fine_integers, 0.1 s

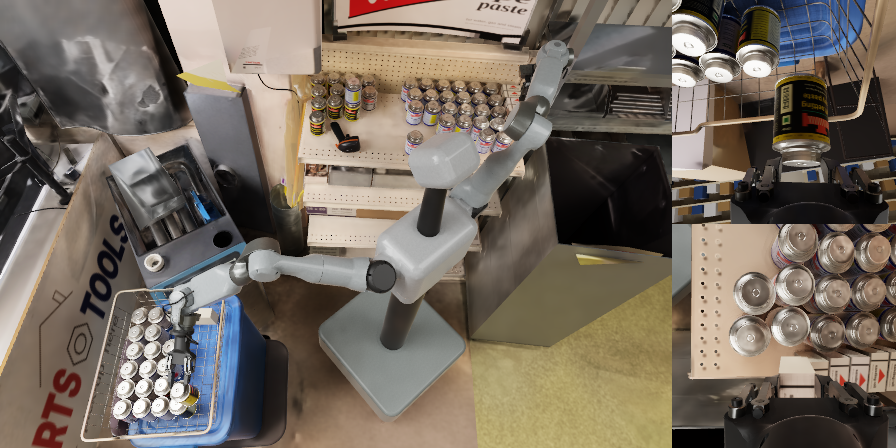R 153 -684 199, 14 -18 -97, 74 -63 22, 39. L 181 880 -36, -62 62 -47, -75 -65 13, 45. Camera -381 694 1503, 39 -33 -86, -65 -76 0
15347,-68425,19941,26502,12204,817,3875,18058,87992,-3639,-21844,11101,13943,4477

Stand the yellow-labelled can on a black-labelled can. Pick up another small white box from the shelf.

15211,-68409,20539,26452,12116,882,0,18247,88146,-2305,-21551,11410,13797,0
